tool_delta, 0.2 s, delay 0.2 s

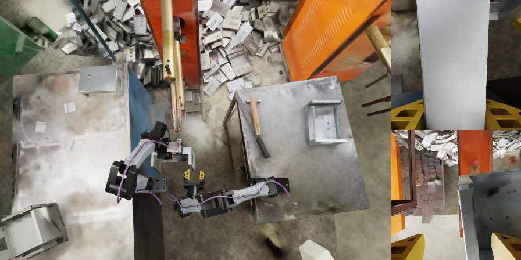R -72 1302 41, 5 34 94, -100 -3 6, 56. L -192 1245 145, 35 92 -15, 0 -16 -99, 34. Camera 1257, -5 98 21, 100 5 0

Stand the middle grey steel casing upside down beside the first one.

R481485485505500516501 L500500500500500500466
